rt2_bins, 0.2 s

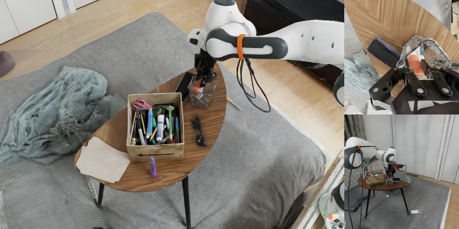R 675 20 107, 7 15 -99, -90 43 0, 35. Camera 176 764 1054, 40 -46 -79, -75 -66 0

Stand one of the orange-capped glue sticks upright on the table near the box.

0 128 128 124 128 128 128 154
